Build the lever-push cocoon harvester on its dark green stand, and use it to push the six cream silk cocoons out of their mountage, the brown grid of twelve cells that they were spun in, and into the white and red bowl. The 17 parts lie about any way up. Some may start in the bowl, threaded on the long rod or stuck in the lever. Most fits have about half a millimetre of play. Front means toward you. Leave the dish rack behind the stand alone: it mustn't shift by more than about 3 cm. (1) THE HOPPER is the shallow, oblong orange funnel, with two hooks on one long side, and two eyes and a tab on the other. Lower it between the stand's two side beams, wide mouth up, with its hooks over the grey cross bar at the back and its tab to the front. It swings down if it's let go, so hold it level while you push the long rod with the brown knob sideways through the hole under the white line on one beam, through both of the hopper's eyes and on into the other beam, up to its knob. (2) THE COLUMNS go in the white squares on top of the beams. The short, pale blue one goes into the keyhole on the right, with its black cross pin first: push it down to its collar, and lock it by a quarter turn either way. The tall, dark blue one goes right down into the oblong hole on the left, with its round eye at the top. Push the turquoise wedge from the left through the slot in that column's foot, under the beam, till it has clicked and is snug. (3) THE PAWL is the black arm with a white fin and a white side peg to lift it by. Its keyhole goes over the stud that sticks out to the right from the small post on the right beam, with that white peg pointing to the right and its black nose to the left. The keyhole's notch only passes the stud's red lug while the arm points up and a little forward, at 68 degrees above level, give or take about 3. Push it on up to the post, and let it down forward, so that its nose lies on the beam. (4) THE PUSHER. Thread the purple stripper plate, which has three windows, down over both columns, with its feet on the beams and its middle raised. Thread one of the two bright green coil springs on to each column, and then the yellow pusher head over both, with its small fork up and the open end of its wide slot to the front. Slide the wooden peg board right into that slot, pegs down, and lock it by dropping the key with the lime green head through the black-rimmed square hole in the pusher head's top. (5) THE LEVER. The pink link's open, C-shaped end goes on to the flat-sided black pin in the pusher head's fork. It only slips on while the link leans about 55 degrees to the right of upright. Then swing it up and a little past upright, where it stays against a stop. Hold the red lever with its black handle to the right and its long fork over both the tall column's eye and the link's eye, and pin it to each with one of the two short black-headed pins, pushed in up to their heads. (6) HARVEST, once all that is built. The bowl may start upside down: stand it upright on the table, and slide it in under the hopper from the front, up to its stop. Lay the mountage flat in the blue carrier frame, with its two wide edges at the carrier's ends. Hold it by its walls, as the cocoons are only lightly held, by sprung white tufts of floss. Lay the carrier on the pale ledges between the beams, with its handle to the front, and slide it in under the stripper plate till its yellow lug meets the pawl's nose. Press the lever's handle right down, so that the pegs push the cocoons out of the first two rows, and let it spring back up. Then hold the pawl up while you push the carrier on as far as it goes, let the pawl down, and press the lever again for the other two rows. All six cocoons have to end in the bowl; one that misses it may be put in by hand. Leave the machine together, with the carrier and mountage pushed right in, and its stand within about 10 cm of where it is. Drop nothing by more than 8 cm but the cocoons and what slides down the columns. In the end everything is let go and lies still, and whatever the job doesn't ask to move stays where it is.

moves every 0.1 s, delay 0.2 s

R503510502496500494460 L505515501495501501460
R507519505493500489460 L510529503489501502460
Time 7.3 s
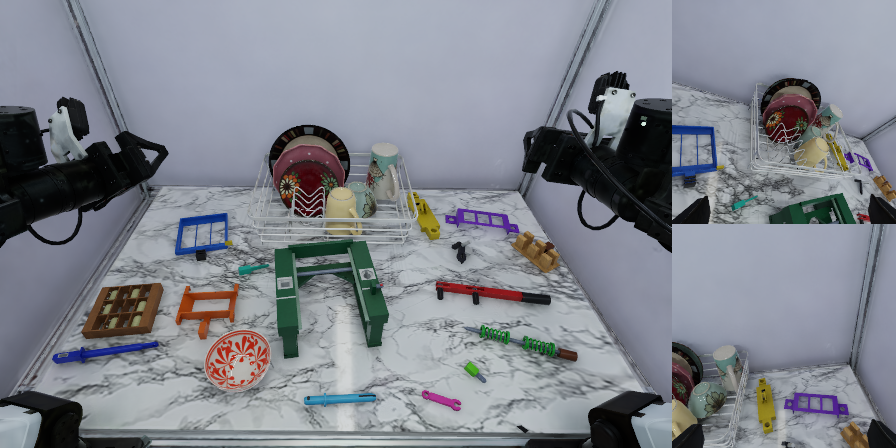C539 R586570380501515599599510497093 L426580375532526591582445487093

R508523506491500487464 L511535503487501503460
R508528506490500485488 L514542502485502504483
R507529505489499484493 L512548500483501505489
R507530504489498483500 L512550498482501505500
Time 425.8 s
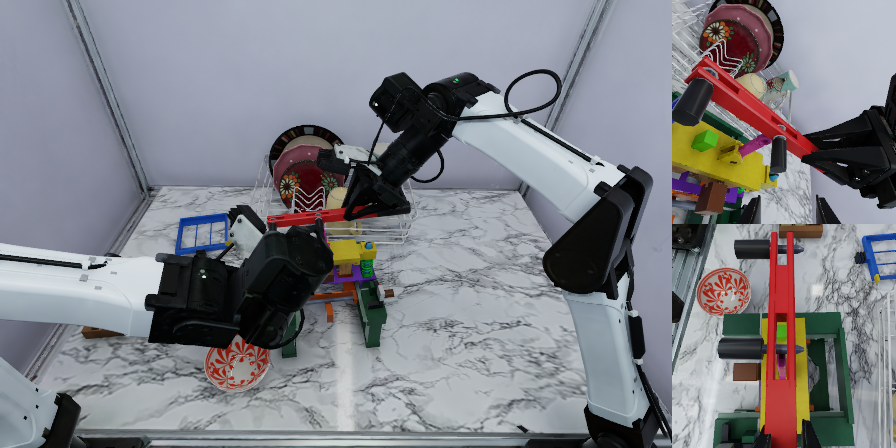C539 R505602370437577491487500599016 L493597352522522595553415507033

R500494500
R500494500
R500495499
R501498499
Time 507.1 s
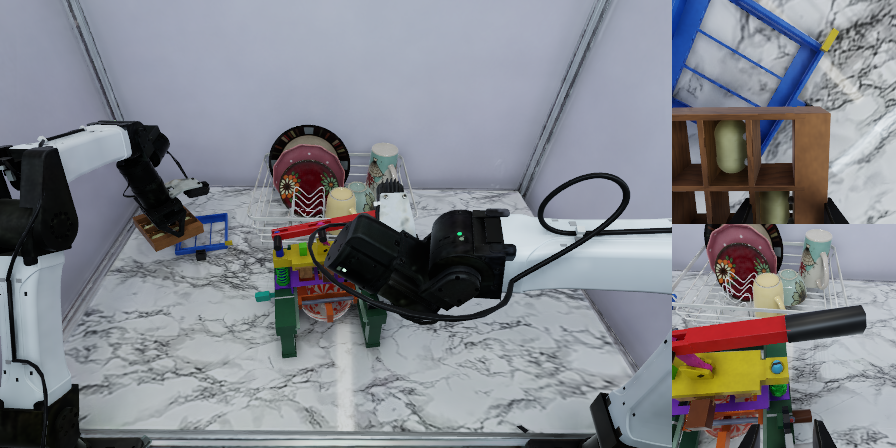C539 R520603355494548587600498508029 L410644408514598513568500427040

R523473495488492505500 L511495509500519496490
R528471497486492506500 L512494514502521495490
R522473496489493506500 L511495511501517495490
R522472493488492508500 L511496507501517495490
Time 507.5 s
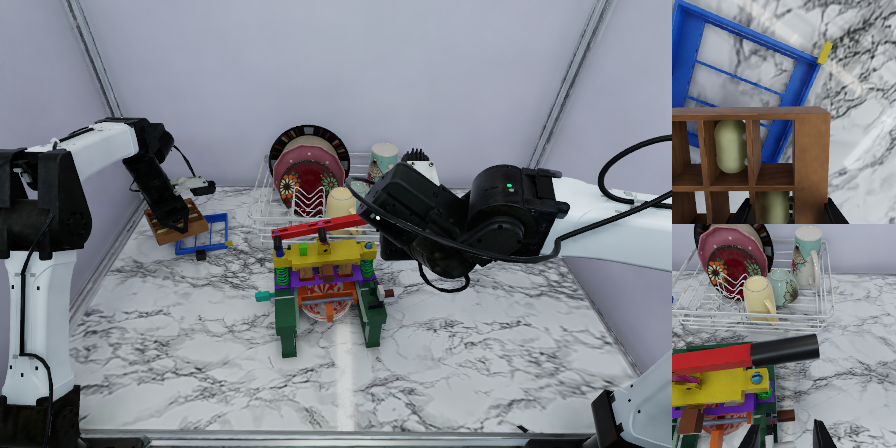C539 R528595358493555583600502507029 L412645412516598511557500418040

R522474490487490508500 L511496507500518495490
R527472491485489509500 L512495510502519495490
R521476491489491508500 L511495508501516495490
R520474486489488511500 L511499503500515495490
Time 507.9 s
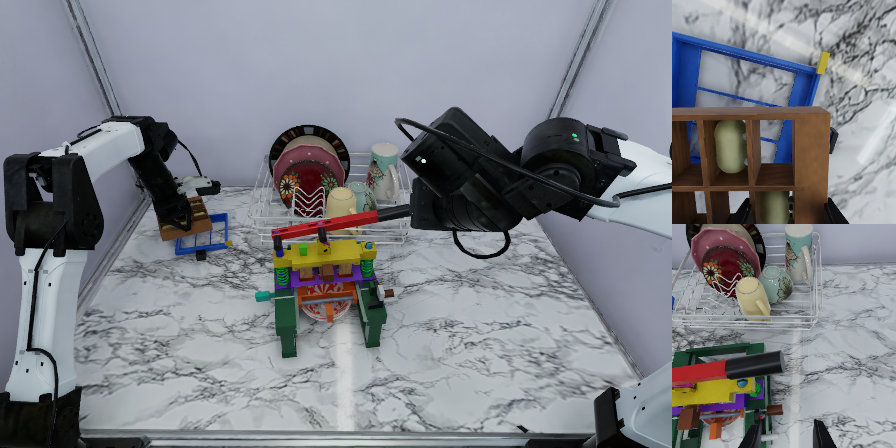C539 R536587360490562577599508507029 L413646416519598509545500411039

R519475483488486512500 L511499503501516494490
R521473484487485514500 L511500505501516494490
R524465484487484518500 L510504504501514494490
R520463479488480522500 L509508504501511495490
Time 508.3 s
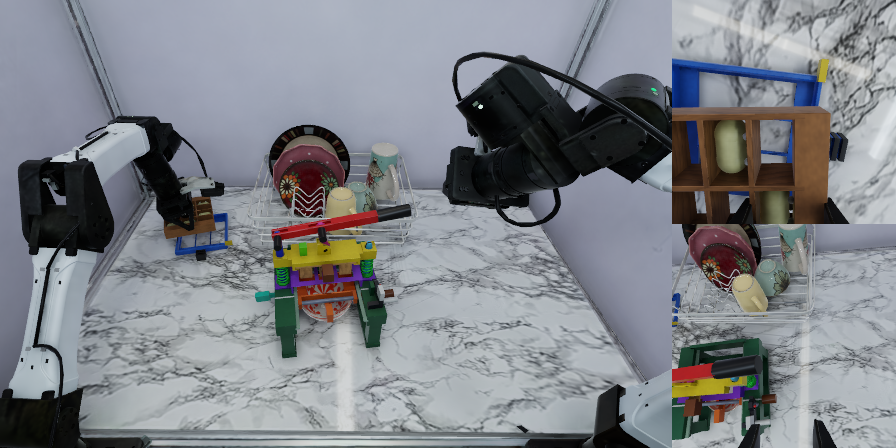C539 R548579362483569570598518506029 L414649418521598507533499405039

R508472477490481518500 L508506500501508495490
R502474477493478520500 L508507500501506495490
R497473477494475522500 L507511500501505495490
R499471486496474526500 L507509501502504496490
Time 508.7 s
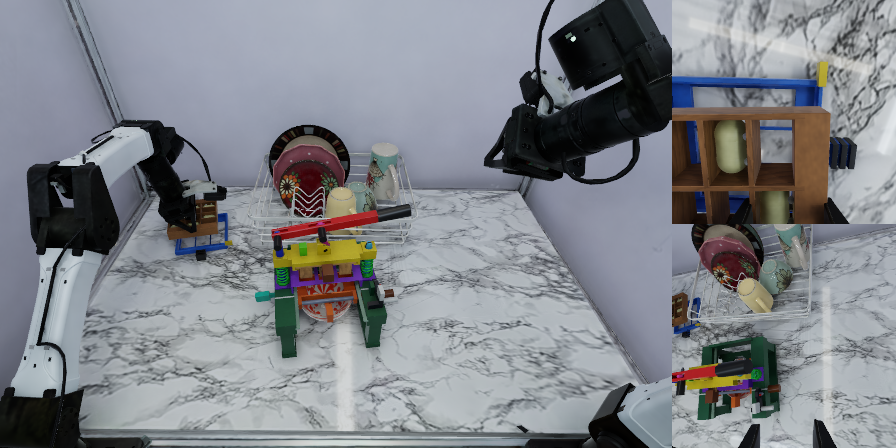C539 R557571362470571563594533508029 L415652419522597505527499404039

R499466490500474529500 L507508503502503496490
R494474494503472530500 L507500504503503496490
R492481499506471531500 L507494505504503496490
R493495502507473530500 L506493503503503496490
